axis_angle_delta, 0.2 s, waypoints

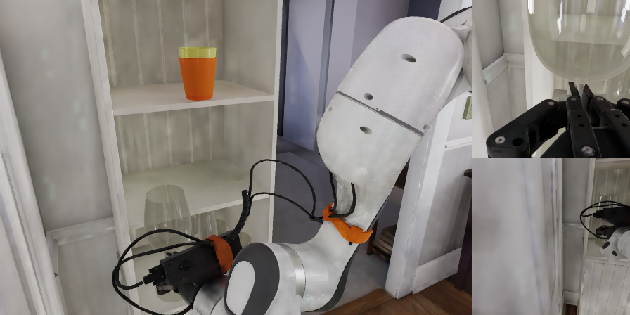R 534 287 204, 99 -8 -10, -8 -100 2, 8. Camera 23 559 631, 70 -62 -35, -66 -75 0

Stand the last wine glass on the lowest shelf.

position: 0.0 -0.1 -2.8; rotation: 0.38 -0.88 0.28 3.0; gripper: 0.1
